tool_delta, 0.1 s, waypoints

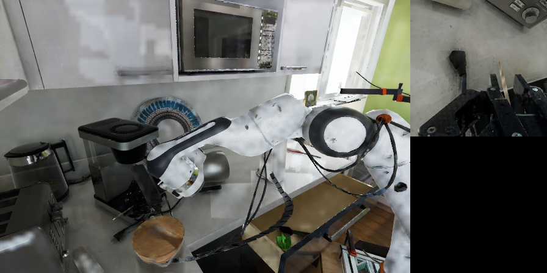R -276 492 563, -76 65 -10, -55 -54 63, 25. Camera 568, 0 36 93, 100 0 0

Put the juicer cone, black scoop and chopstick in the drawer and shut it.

R497502525502499499501
